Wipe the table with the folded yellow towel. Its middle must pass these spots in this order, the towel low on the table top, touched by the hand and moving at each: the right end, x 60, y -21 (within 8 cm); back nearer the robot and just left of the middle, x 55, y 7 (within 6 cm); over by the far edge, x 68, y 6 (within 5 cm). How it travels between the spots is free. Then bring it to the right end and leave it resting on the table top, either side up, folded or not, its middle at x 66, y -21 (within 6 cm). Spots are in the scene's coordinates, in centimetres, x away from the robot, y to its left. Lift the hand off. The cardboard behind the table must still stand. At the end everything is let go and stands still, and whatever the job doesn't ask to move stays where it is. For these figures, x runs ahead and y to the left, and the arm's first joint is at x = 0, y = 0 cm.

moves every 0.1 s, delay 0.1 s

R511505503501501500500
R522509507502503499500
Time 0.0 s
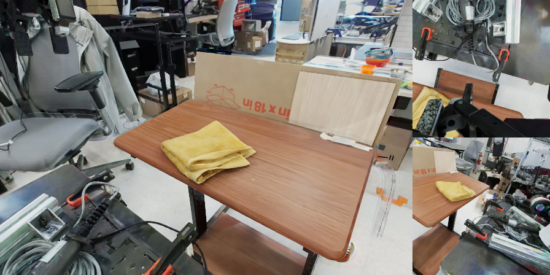C532 R435526352497597474407507537088e401419262

R535515510503504499493
R544519512504505499493
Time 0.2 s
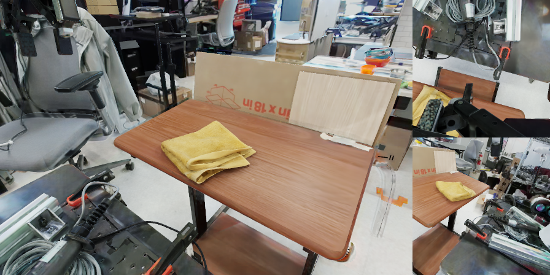C532 R438527354497597476408507539086e402419264

R545520512503505499495
R546521512503504499496
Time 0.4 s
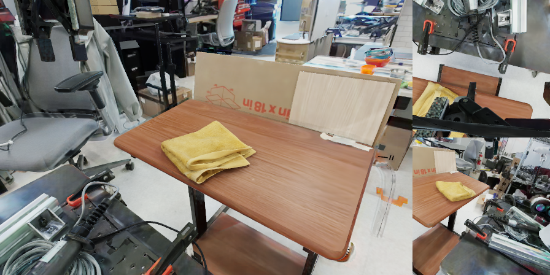C532 R444530355496598479410506543080e404419266

R546520514503504499500
R544518515503503499500
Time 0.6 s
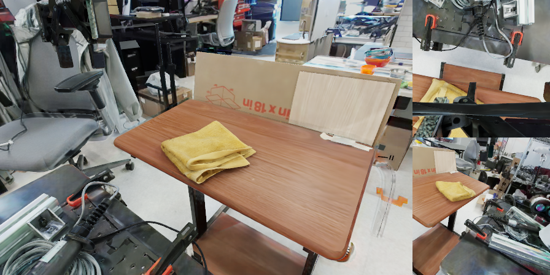C532 R450534356496598480411506545076e406418269

R545518516504503499500
R546519517504503499500
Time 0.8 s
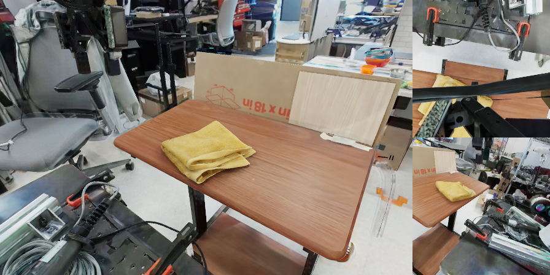C532 R456536358497598482412505548076e409418272

R544519516503503499500
R545521516503504499492
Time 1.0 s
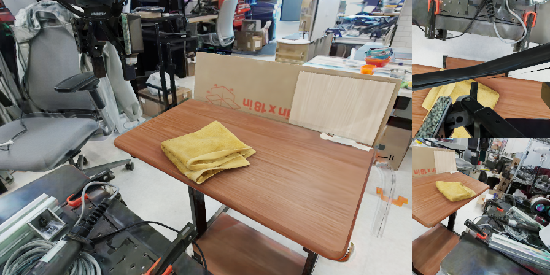C532 R462539359497599485413505550076e412418276

R545523517503504499491
R544523516503504499493
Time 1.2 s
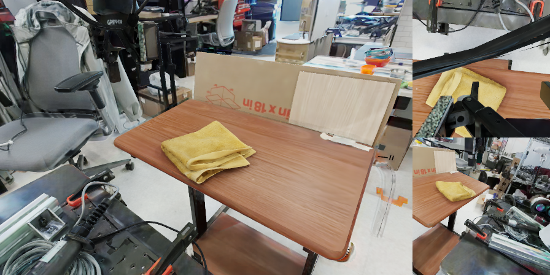C532 R466542361497599486415504552071e415419278

R544525516503503499500
R545527516504503499495
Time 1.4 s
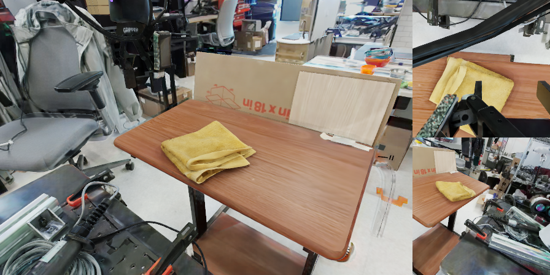C532 R473546363497599489416504555067e419420283

R543526515503503498495
R542529515503503498492
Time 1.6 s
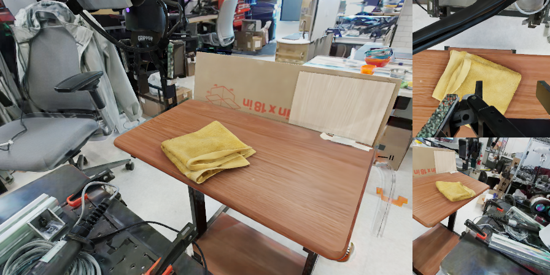C532 R478550364497600491418503557062e423421286

R541531515503504498500
R539531515503504498500
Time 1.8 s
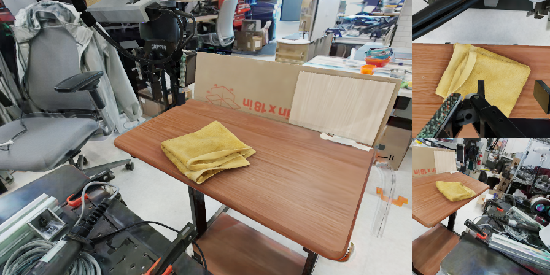C532 R483555366498600493419502559058e427422290

R537533513503504499500
R534532512503503499500
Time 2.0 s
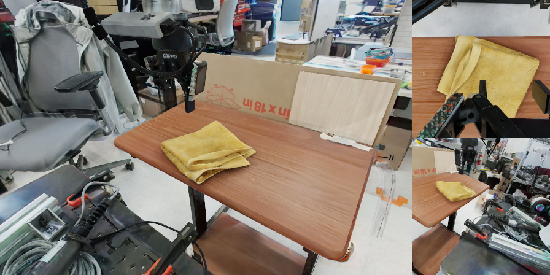C532 R488559367498600495421502561058e431424293

R530529511503503499500
R526525510503502499500
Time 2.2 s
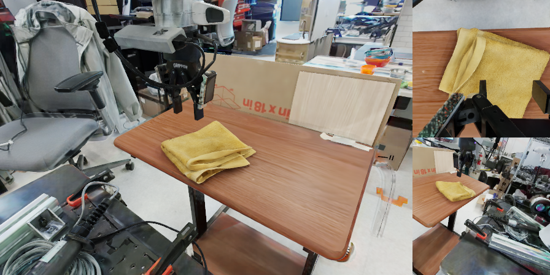C532 R491563368498600496422501562058e434426295

R520517509
R517514508502501499494
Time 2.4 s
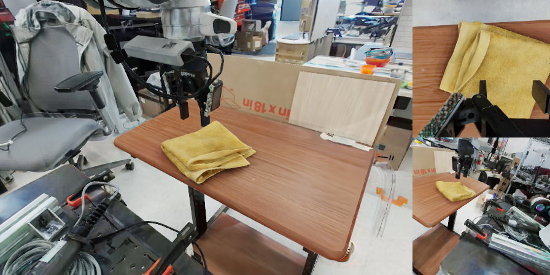C532 R494568369499600497423501564058e437428298

R514511507501501499494
R513510506501501499495
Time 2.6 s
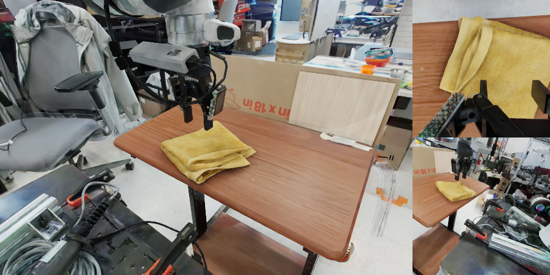C532 R495570369499600498423500564052e439429299

R512509505
R512509505501501499500
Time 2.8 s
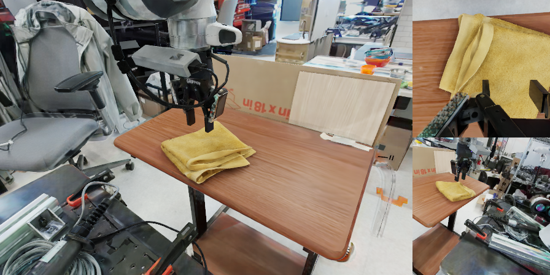C532 R496571370499600498423500564052e440430300

R512509505
R512509505502501499500
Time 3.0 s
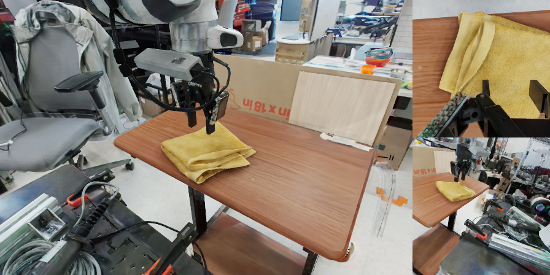C532 R496572370499600498424500564052e441431301

R511507504
R509504504
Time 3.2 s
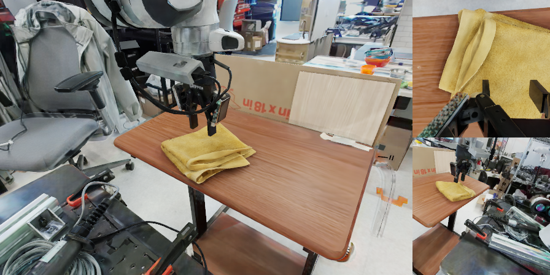C532 R497574370500600499424500565052e441431302

R508501503
R507499504
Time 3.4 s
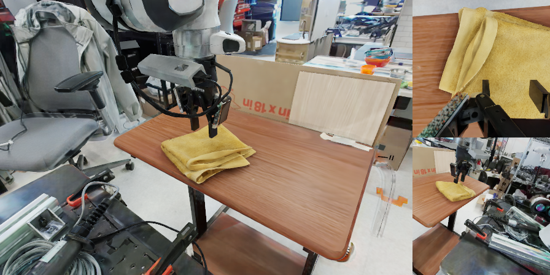C532 R497574370500600499424500565052e442432302

R506499504
R506499503
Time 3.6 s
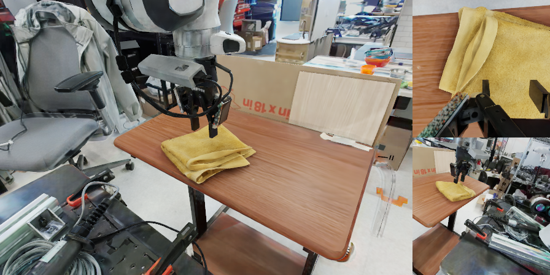C532 R498574370500600500424500565052e442432302

R505500503
R504500502
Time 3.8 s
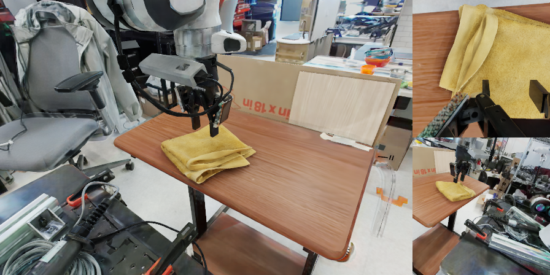C532 R499574371500600500424500565052e442432302

R502501501
hold
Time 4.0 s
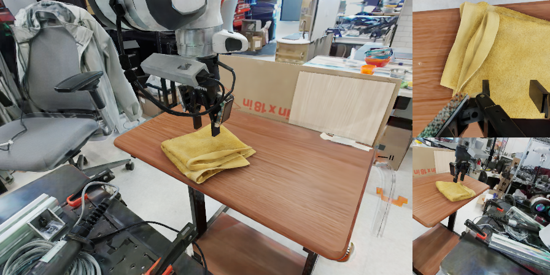C532 R499574371500600500424500565052e442432302

hold
hold
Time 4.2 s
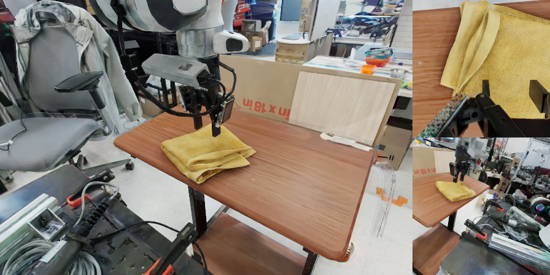C532 R499574371500600500424500565052e443432302

hold
hold
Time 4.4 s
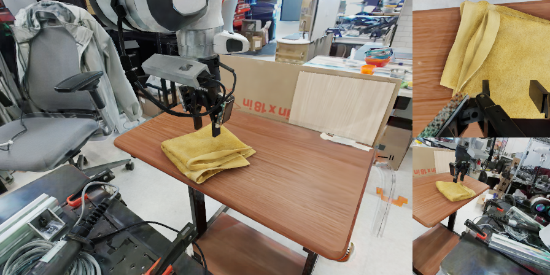C532 R499574371500600500424500565052e443432302

R499506501
R498515501
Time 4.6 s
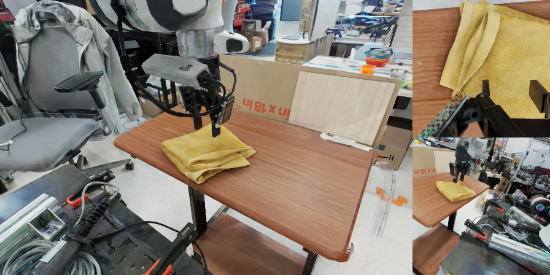C532 R499574371500600500424500565052e443432303

R497523502
R497529502
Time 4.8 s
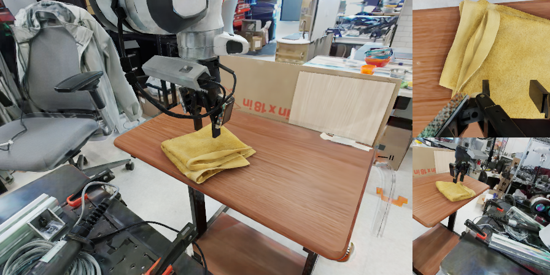C532 R499577371500600500424500565052e444433304

R497529502
R498527502
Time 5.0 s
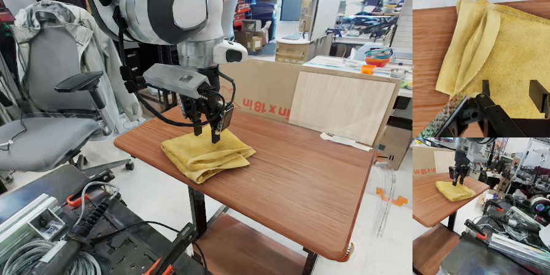C532 R499580371500600501424499565052e445435305

R499521502
R500517502
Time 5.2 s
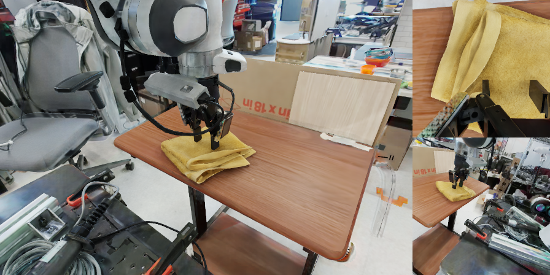C532 R498584371499600501424499565052e446436306

R499514501
R499515501
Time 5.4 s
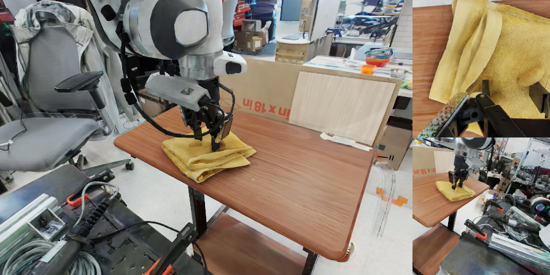C532 R499584371500600501424499565052e447437307

R504515499
R509515497
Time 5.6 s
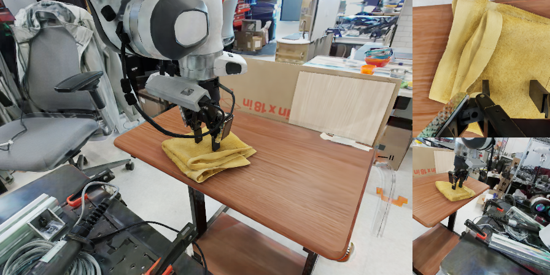C532 R499584372500600501424499565052e447437307

R523515493
R535515488
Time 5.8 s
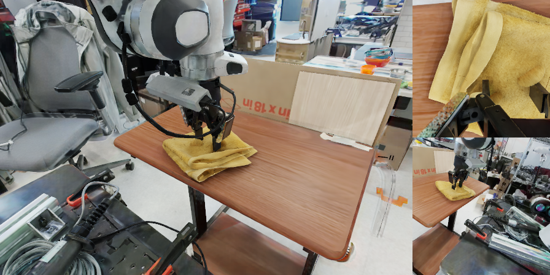C532 R500584372500600501424499565052e447437307

R541516485
R545516483
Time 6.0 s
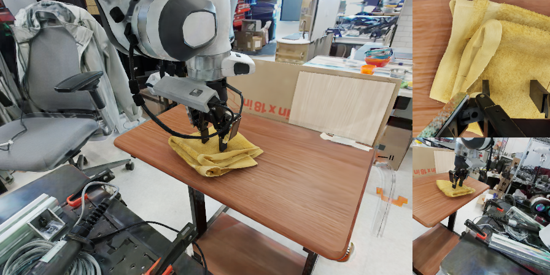C532 R506585370501600502424500565052e450439307

R546516483
R543516483497500502500
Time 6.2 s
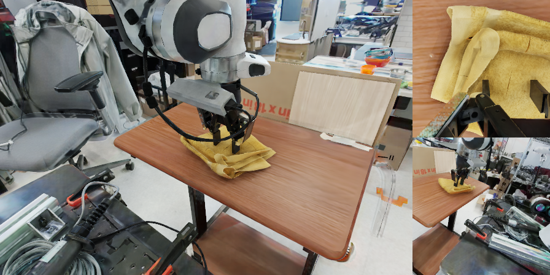C532 R514585368502600502424500565052e452440306

R543516482497500503500
R543516482497500503500
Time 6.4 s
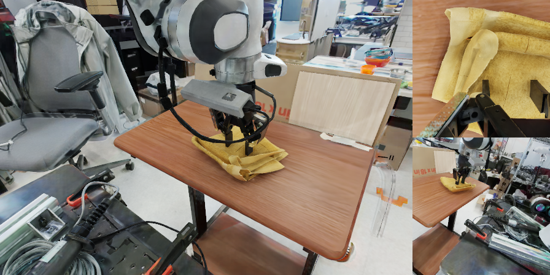C532 R521585366503600502424501565052e455442306

R542517482497500503500
R542517480497500503500
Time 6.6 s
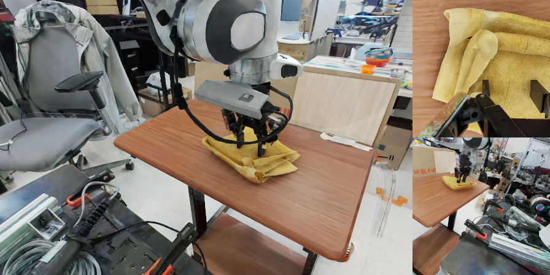C532 R526585364502600502424501565052e457443305

R542517478498500503500
R540518477498500503500
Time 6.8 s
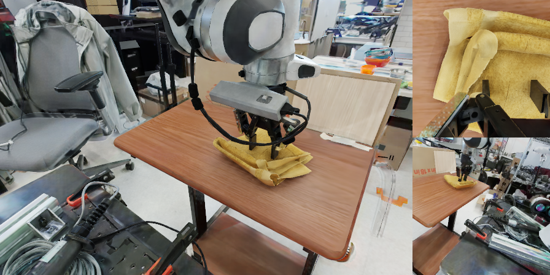C532 R534585361503600502424501565052e460445304

R535518475498500503500
R529517473497500503500
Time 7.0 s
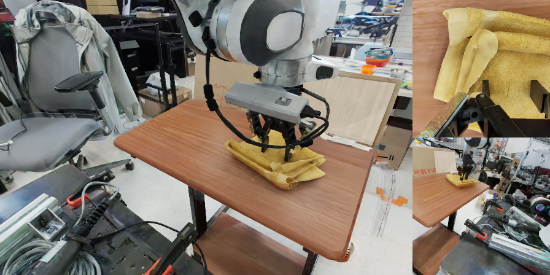C532 R540585358503600502424501565052e463447303

R514518472497500503500
R502518471497500504500
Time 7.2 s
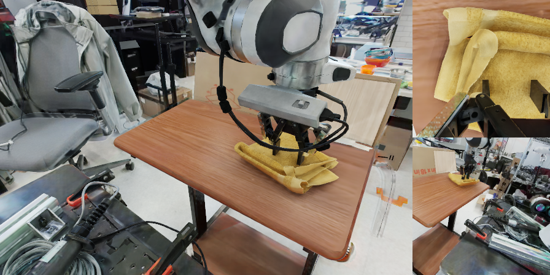C532 R545585355503600502424501565052e465448302

R485518475497500504500
R471518477497500504500
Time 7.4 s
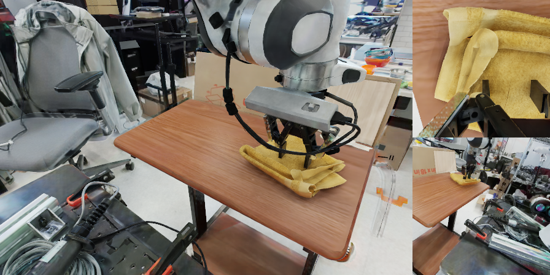C532 R546585353503600502424501565052e465448301

R456517484497501504500
R443516488497501504500
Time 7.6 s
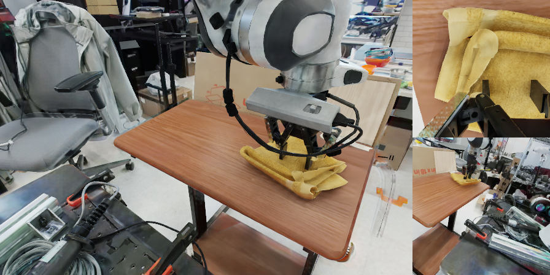C532 R545585352504600502424501565052e464447301

R433516497497501504500
R427516505497501504500
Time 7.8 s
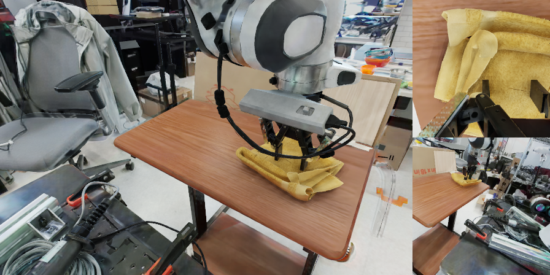C532 R540585353504600503423501564052e463445301

R427514510497502504500
R429513514497503504500
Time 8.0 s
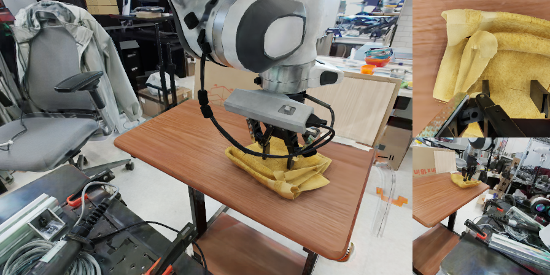C532 R533586355503600503423501563052e460443302

R431513516497503504500
R435513517497503503500
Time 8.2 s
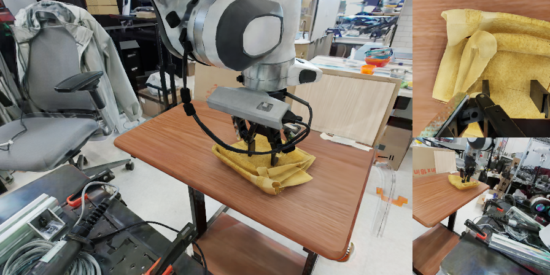C532 R527586358503600502423501564052e458442303

R437513518497503503500
R438512520497503503500
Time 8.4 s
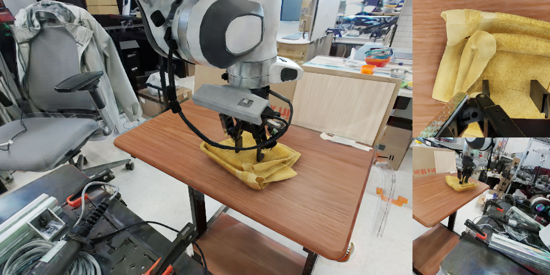C532 R519585363502600502423500564052e455441305

R441512519497502502500
R441511521497502502500
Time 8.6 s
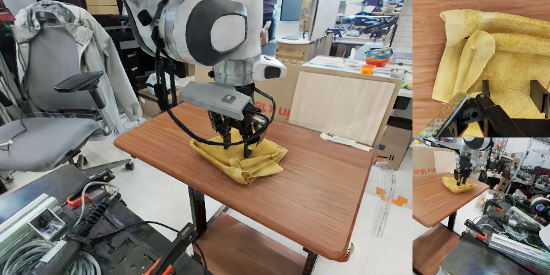C532 R513585367501600502423500564052e452440307

R442511521498502502500
R444511521498502501500
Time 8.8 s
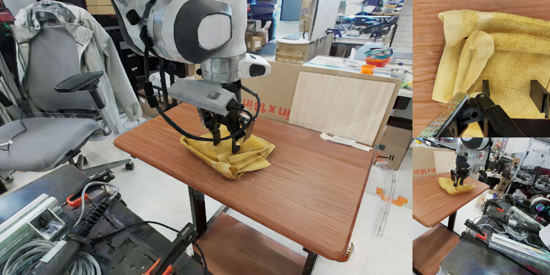C532 R507585372501600502423500564052e450440308

R444511521498502501500
R445511522497502501500
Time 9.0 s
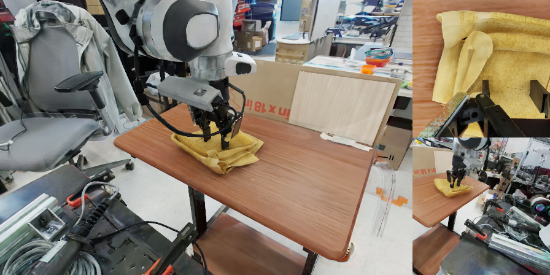C532 R503585375501600502423499564052e448439310

R446510522497502501500
R450510525497502501500
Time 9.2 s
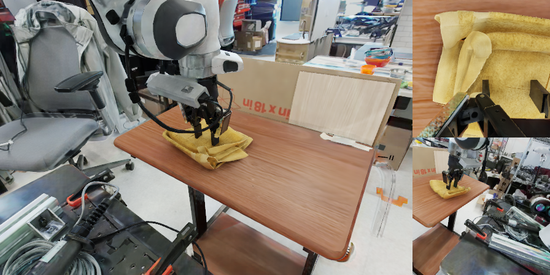C532 R497585380501600502423499564052e446439311

R454510527497502501500
R466511532497502501500
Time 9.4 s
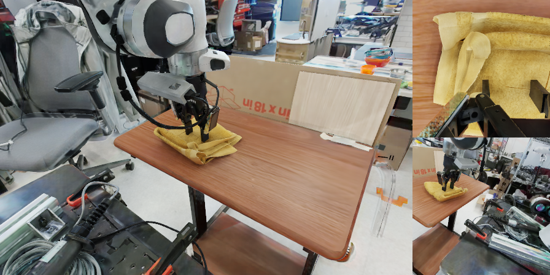C532 R489585386501600503423499564052e443439314

R477512538497502501500
R492513541497502501500
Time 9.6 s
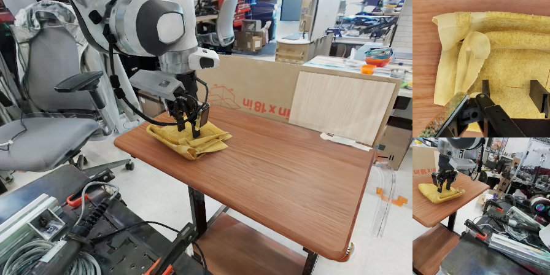C532 R485585391501600503423499564052e442440316

R503514544496502501500
R516515541496502501500
